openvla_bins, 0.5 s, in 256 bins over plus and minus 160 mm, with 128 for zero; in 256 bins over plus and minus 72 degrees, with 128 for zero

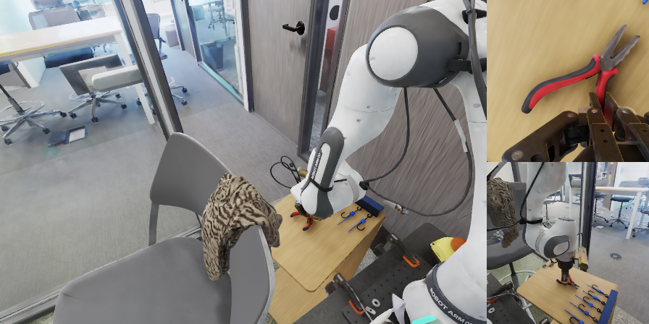R 255 222 900, 4 74 67, 92 23 -32, 10. Camera 840, -9 -74 -67

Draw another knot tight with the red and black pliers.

130 127 129 129 127 128 1
